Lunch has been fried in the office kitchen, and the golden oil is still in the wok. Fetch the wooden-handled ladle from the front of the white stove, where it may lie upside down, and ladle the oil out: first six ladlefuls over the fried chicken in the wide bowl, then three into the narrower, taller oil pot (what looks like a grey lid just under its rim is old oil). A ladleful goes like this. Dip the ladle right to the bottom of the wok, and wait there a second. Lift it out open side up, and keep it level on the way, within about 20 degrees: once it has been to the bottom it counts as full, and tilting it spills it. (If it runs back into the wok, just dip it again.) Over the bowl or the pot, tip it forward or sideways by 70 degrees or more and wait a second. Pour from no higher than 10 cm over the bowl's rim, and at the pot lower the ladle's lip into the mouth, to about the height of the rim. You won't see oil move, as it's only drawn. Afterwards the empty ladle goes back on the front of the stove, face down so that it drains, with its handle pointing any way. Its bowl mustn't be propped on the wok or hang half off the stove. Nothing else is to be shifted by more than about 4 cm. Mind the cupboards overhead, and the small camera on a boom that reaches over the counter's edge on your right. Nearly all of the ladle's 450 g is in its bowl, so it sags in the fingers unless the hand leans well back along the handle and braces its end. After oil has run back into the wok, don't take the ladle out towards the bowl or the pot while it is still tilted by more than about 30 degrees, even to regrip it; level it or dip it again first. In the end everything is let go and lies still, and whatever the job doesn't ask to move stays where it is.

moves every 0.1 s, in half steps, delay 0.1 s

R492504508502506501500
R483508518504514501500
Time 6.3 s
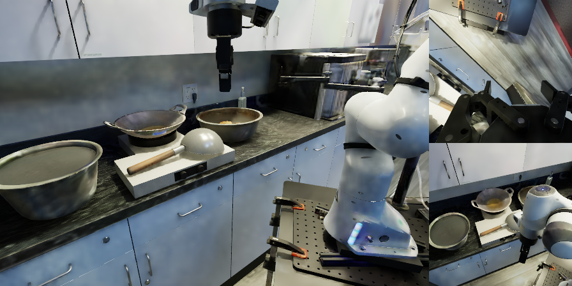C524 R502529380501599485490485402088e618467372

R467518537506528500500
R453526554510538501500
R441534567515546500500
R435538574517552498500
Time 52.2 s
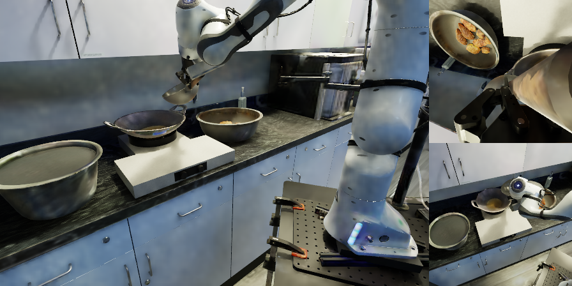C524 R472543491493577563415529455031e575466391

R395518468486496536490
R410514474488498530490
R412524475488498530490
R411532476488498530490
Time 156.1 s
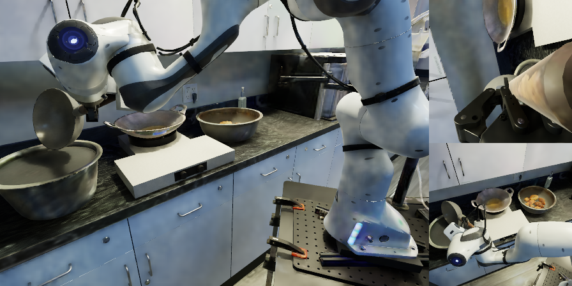C524 R409541418464551578504584446031e547477375

R573490561453534529490
R574498563454534531490
R574502563456532532490
R574506565456532532490
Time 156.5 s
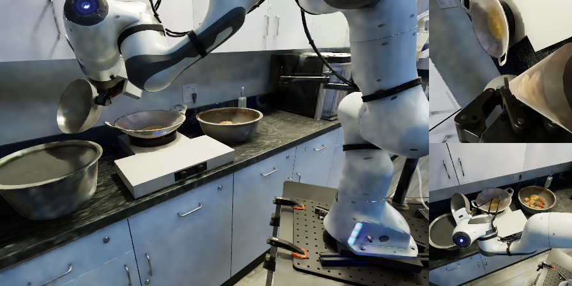C524 R417538430471561574482572433031e552474378

R557506542467522524490
R555506542466524526490
R555508543465526530490
R544508528471520525490
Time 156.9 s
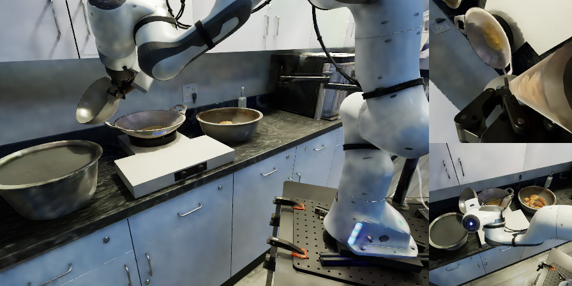C524 R424538440474568569465560428031e556472381

R547508541470522527490
R547508548469526531490
R551510557466530536490
R553512566463534538490
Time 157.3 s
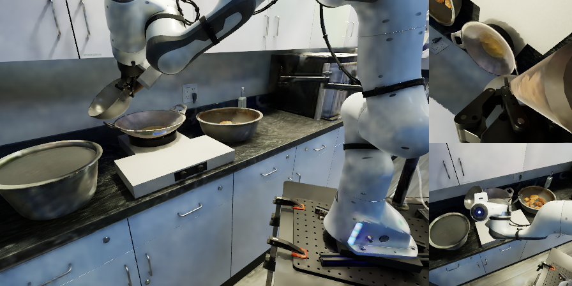C524 R430539449476572565449547428031e559471384

R552516570463534540490
R548520569464536542490
R542526567466534543490
R539532564468534543490
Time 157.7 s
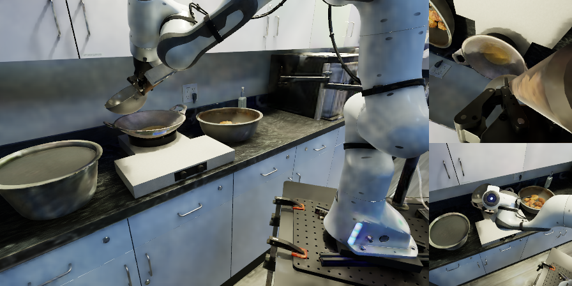C524 R436542462475577559430527434031e562470387

R529526541474524535490
R524536535477522533490
R518548534479522534490
R516554535479522534490
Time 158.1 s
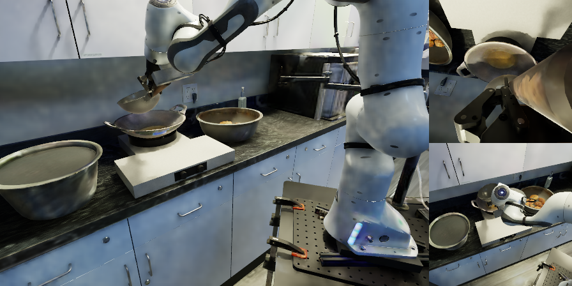C524 R441547471472579555419512442031e562470390

R513570537482520530490
R510580534482518528490
R507588529485516527490
R502572517486512521490
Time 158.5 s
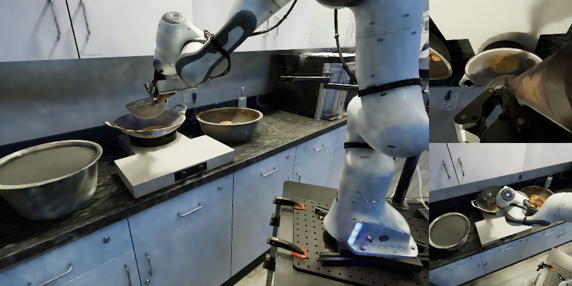C524 R443559477470579553414500450031e560472392

R499566510489508518490
R499556504492506516490
R498548501493506517490
R499542502494504515490
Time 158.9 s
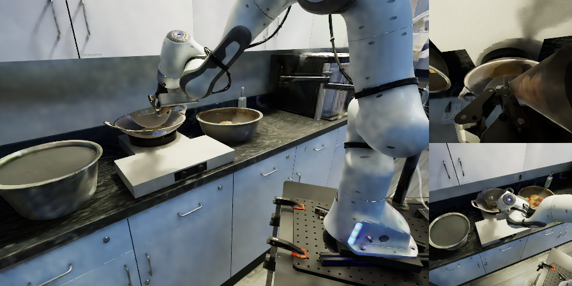C524 R443569479469580551412496453031e555474394

R502536501494504513490
R501520498495502511490
R501514498497502512490
R501510496497502512490
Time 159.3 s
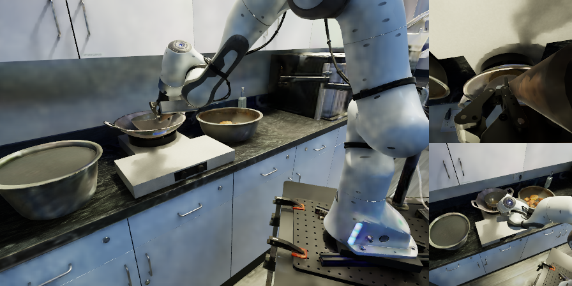C524 R443575480469580551412495454031e552476395

R501510498497502512490
R503514497497502512490
R502514494497500512490
R502516494497500512490
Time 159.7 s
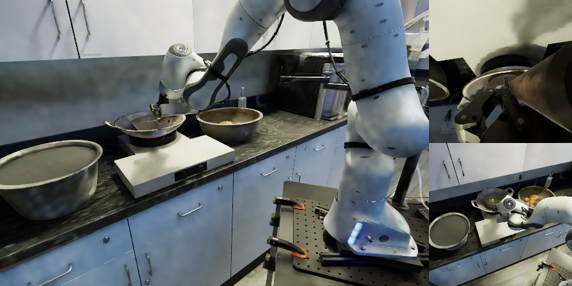C524 R443577480468580551411494454031e551477396

R502510492497500510490
R504504493496502509490
R504502491496502509490
R504502491496502509490
